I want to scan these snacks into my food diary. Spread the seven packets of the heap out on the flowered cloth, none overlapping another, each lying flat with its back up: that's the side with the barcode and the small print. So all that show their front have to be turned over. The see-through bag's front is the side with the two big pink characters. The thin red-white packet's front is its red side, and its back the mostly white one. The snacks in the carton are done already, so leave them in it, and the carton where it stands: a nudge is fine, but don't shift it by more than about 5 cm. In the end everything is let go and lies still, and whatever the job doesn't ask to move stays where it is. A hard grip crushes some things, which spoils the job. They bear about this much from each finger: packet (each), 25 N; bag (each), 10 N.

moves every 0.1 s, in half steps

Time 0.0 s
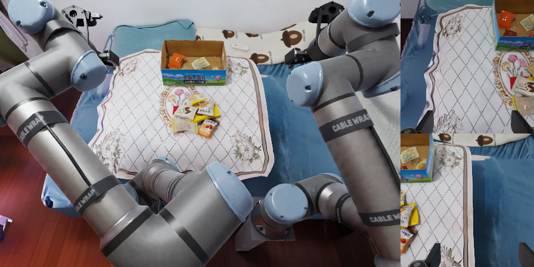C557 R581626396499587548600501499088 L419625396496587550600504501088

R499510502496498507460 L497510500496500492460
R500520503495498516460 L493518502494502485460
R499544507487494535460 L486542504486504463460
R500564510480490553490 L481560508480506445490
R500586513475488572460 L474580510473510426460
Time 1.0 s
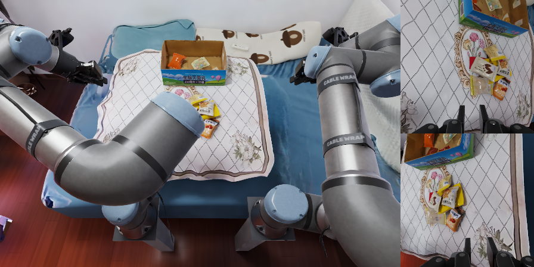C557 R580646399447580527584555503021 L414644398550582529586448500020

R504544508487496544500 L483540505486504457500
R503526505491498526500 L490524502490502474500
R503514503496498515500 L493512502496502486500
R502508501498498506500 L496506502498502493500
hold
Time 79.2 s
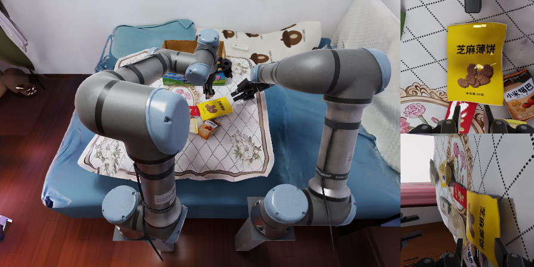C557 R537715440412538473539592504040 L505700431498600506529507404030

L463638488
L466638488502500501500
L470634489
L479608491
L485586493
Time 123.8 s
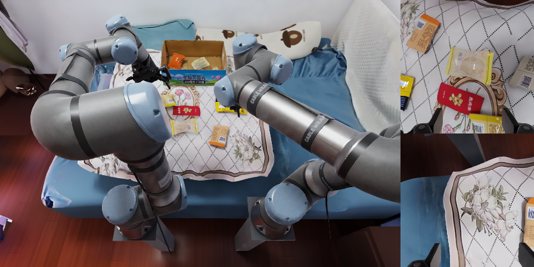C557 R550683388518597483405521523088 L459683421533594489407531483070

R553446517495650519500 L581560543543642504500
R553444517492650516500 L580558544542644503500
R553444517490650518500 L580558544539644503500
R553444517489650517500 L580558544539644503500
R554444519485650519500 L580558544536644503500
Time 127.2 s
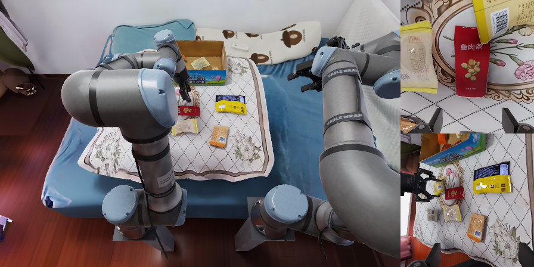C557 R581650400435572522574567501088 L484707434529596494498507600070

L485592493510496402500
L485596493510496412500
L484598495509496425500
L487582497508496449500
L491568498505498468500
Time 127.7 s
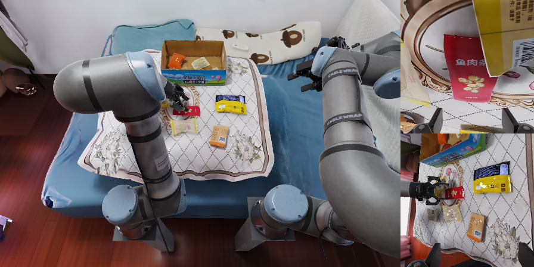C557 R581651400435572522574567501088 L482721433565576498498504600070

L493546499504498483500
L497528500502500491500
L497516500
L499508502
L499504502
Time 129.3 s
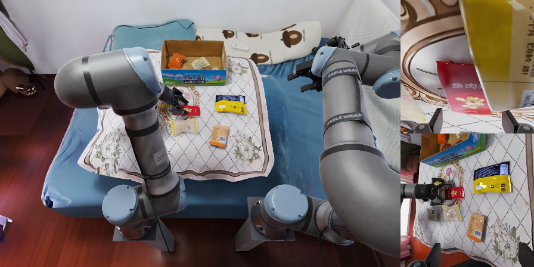C557 R581651400435572522574567501088 L482726433569572499498503600070

L500508497
L500508497
L500508497
L500508497
L500508497
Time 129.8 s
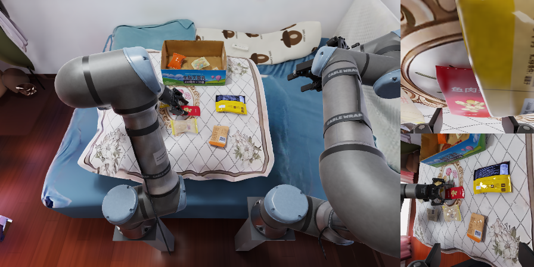C557 R581651400435572522574567501088 L482727433569572499498503600070

L500506497
L500506497
L500506497
L500506497
L500506497
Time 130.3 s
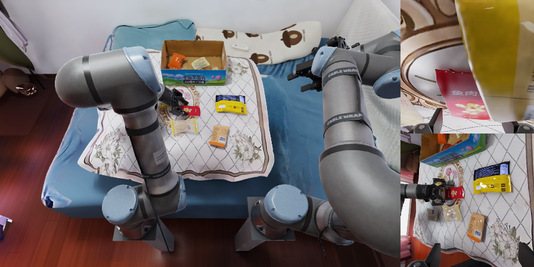C557 R581651400435572522574567501088 L482728433569572499498503600070

L501506498
L500506500
L500504500
L500504500
L500504500
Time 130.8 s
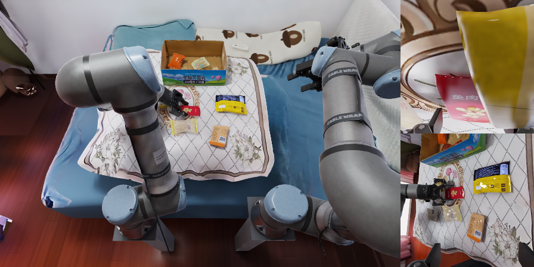C557 R581651400435572522574567501088 L482729433569572499498503600070

hold
L500504500
hold
hold
hold
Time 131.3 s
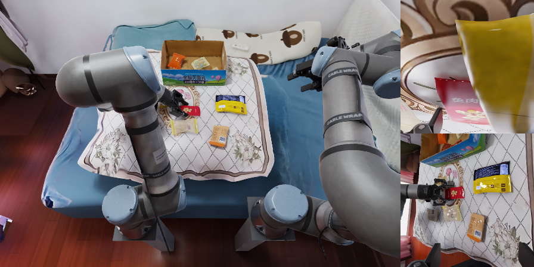C557 R581651400435572522574567501088 L482730433569572499498503600070

hold
hold
L500502500
L500504500
L500504500
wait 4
L500500500
L500496500
L500498500502500501489
L500498500502500501489
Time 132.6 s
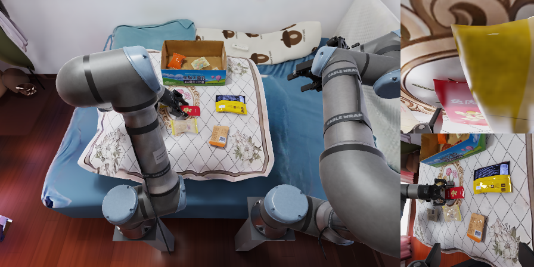C557 R581651400435572522574567501088 L482730433569572499498503600070

L500498500502500501489
hold
L501498496
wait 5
L506496499
L510494500
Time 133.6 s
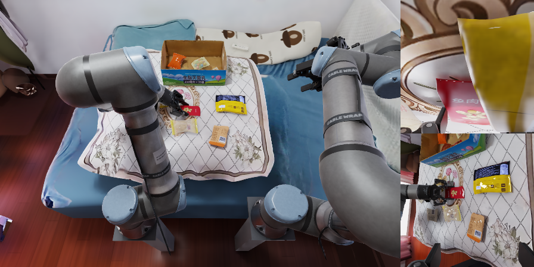C557 R581651400435572522574567501088 L482730433569573500498502600060

L520484501
L527476502
L526460503
L523444503
L516442503
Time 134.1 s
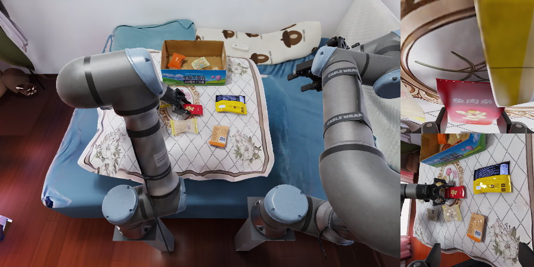C557 R581651400435572522574567501088 L485726433569573499498502600060

L510444503
L506460502
L503472503
L502484504
L500490503
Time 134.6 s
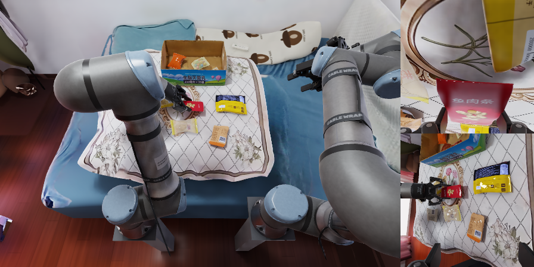C557 R581651400435572522574567501088 L486720433569573499498502600060

L500494503
L500496503
hold
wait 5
L502496501505506504500
L503490503511510509500
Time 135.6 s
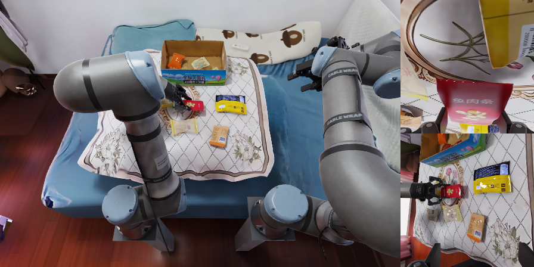C557 R581651400435572522574567501088 L486719433569573500499502600060

L505476507526522519500
L508462512538534529500
L511454514552546537500
L513450519563554546500
L516454521569560551500
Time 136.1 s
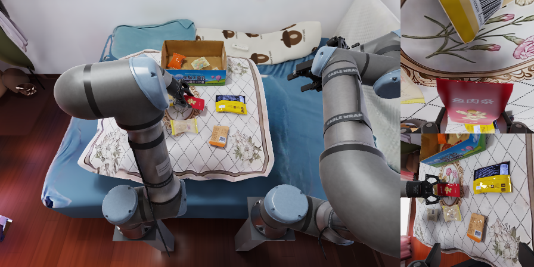C557 R581651400435572522574567501088 L487714435557582504518482597060

L517460524572562554500
L518470522574562558500
L518476525576562559500
L518482525577560560500
L518486525576558562500
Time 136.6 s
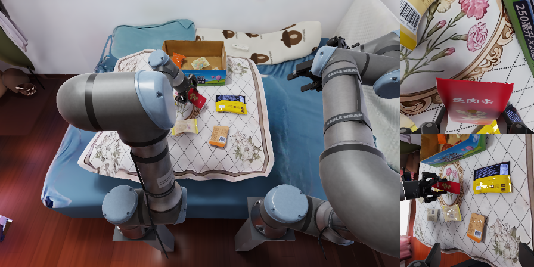C557 R581651400435572522574567501088 L490710439535591523556459573060

L520490526577556563500
L521492525577554563500
L523494526578550566500
L523498526578548566500
L523498526579544567500
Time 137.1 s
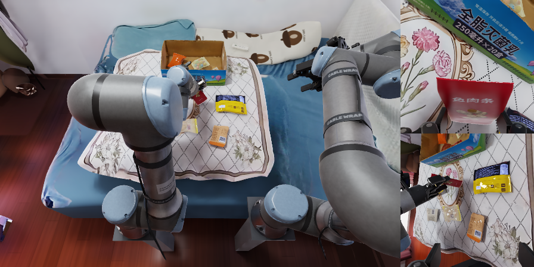C557 R581651400435572522574567501088 L493709443516583553585461535060

L523496526581540569500
L524494525582534570500
L524492525584530568500
L522496521576522562500
L520502516568518556500
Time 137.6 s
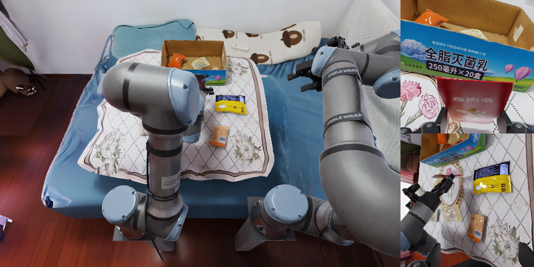C557 R581651400435572522574567501088 L497708448503558582599485506060

L515516510551510542500
L511528506536506529500
L506532502522504518500
L503532500511502509500
L500524500506500505500
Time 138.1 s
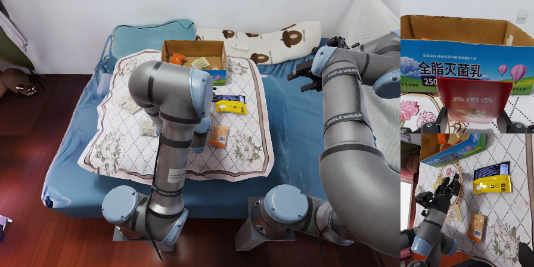C557 R581651400435572522574567501088 L499711449499542591600500501060

L500518500
L498512499
L498508499
L498504499
hold
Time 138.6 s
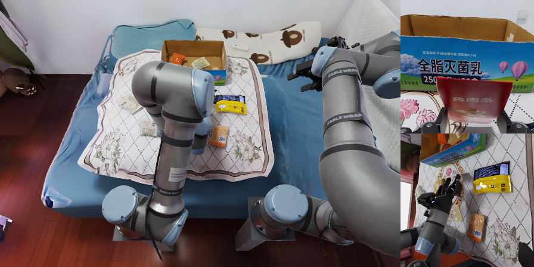C557 R581651400435572522574567501088 L499712449499541591600500501060

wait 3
L500502500498500499505
L500502497498500499505
L500508487496502499506
L499514476493502499505
L499520460490500500500
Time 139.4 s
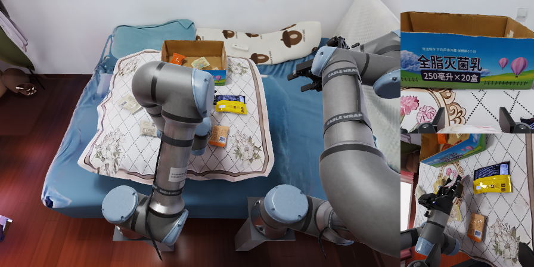C557 R581651400435572522574567501088 L499714448499542591600500501065

L500524449488500498500
L501528442487500500500
L501532439486500499500
L501534439484500500522
L500534440483500499522
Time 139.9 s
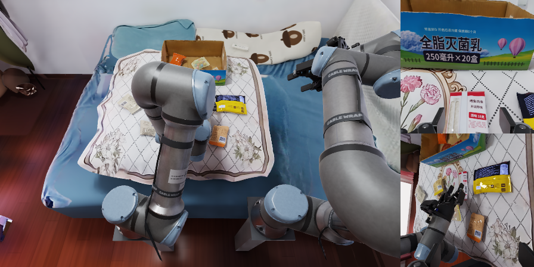C557 R581651400435572522574567501088 L499718440499548588600500501065

L500528430484500500522
L501522423487500500522
L501510410490500500508
L500500402493500499500
L500466405493500499500
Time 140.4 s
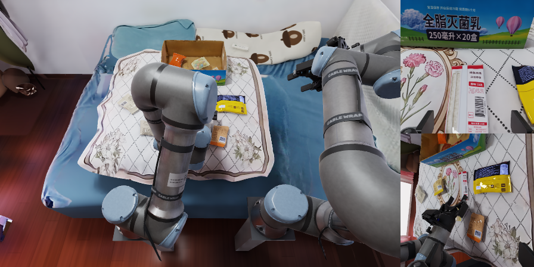C557 R581651400435572522574567501088 L499721428499554584600500501087

L500436412493500499500
L500422430493500499500
L499416448493500499500
L499436466
L499456479
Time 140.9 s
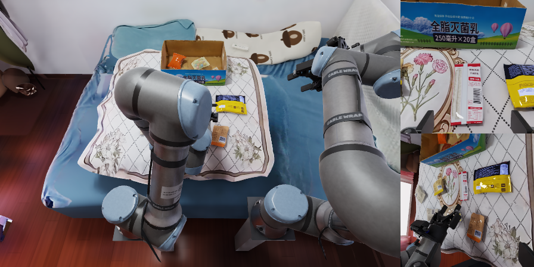C557 R581651400435572522574567501088 L499711418500557582600500501087

L499476489
L499488494
L500494497
hold
hold
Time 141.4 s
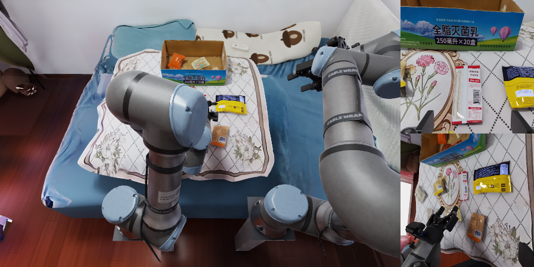C557 R581651400435572522574567501088 L499708417500558582600500501087

L500504503
L500506503
L500504503
L500504503
hold
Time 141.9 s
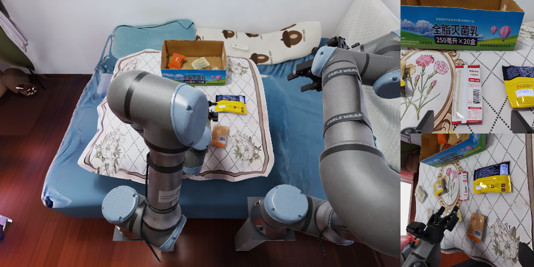C557 R581651400435572522574567501088 L499709417500558582600500501087

hold
hold
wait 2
L485490496493500505500
L472480493485500509500
L440458485469502516500
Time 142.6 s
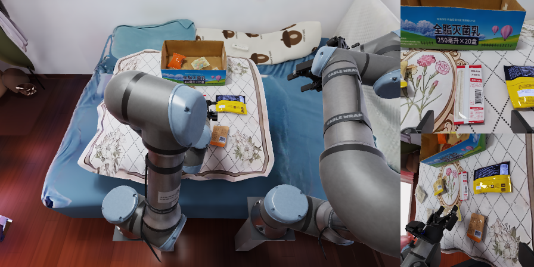C557 R581651400435572522574567501088 L497708417499559580600501501087

L410440478454504522500
L376418469437506521500
L351402461425508519500
L336390457420510510500
L324380450416510501500
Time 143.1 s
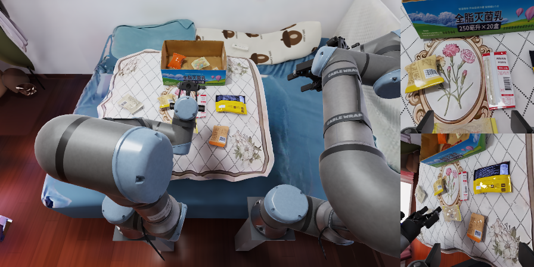C557 R581651400435572522574567501088 L481698415494579560599511496087

L314370446416510486500
L308360441418510474500
L303352438422508460500
L302346436429506447500
L303342438443502433500
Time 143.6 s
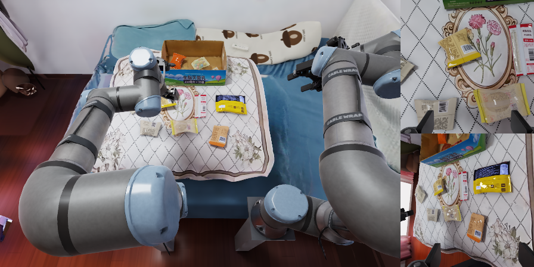C557 R581651400435572522574567501088 L455682409504596527599499489087

L306342440454498424500
L311344447473490416500
L319348453487484415500
L332362459500478418500
L343372465509476422500
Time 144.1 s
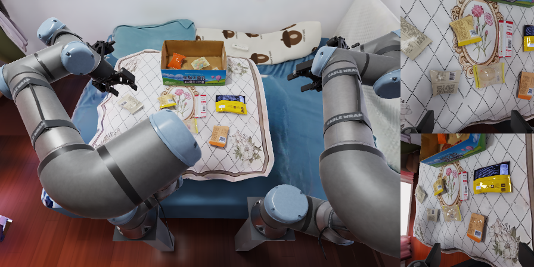C557 R581651400435572522574567501088 L427660402542590513591458496087

L372396473513476436500
L397416481515480450500
L430444487511484468500
L457466493508490481500
L477482497503494490500
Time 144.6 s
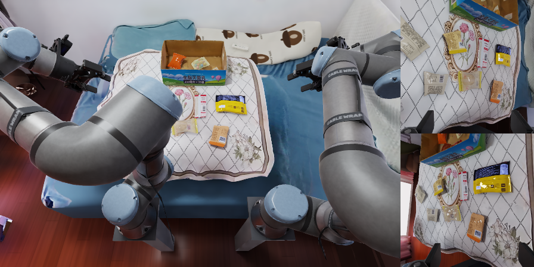C557 R581651400435572522574567501088 L413649399561576523578438501087

L488492498
L496496499
hold
hold
hold
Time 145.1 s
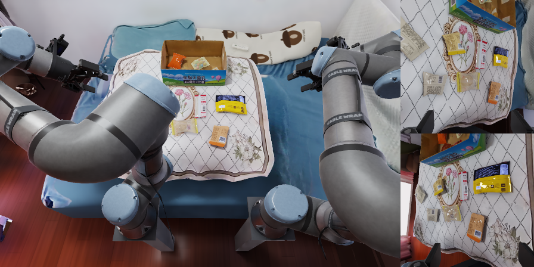C557 R581651400435572522574567501088 L412648399562575524577436502087

hold
hold
hold
hold
hold
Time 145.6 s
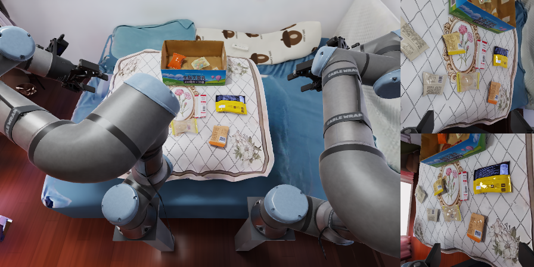C557 R581651400435572522574567501088 L412648399562575524577436502087

hold
hold
hold
hold
hold
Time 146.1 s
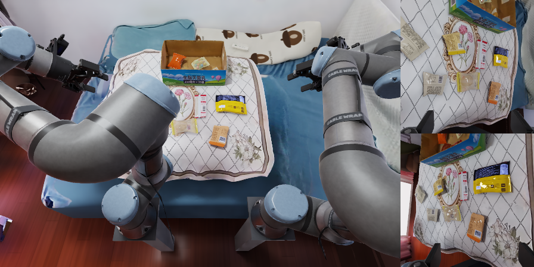C557 R581651400435572522574567501088 L412648399562575523577436502087

done
